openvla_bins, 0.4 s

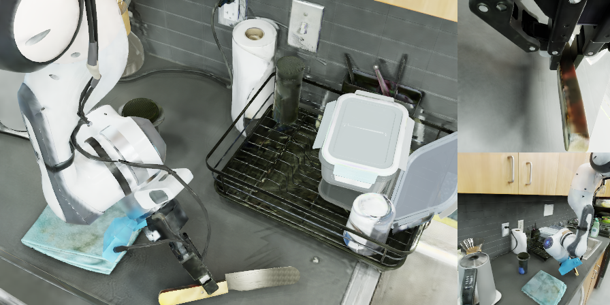R -34 225 971, 54 82 19, 18 11 -98, 16. Camera 918, 0 -65 -76

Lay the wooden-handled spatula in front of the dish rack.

129 128 128 128 128 128 1
